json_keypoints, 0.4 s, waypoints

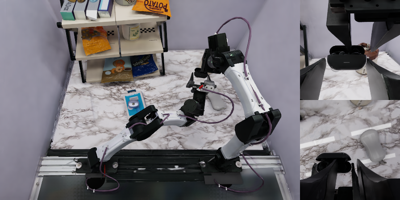R 398 -241 262, 66 -13 -74, -18 -98 1, 34. L 376 -208 234, 90 -17 39, -18 -98 -1, 69. Camera -184 54 959, 50 -1 -86, -1 -100 1
{"right": {"points": [319.1, -226.0, 351.2, 403.0, -214.5, 262.0, 393.3, -267.7, 262.4]}, "left": {"points": [267.7, -187.4, 187.0, 368.2, -251.5, 233.5, 384.1, -164.0, 234.6]}}

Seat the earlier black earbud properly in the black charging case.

{"right": {"points": [319.4, -226.8, 348.9, 403.2, -215.6, 259.5, 393.5, -268.7, 260.0]}, "left": {"points": [267.7, -187.5, 186.9, 371.9, -231.6, 233.6, 380.5, -184.1, 234.2]}}
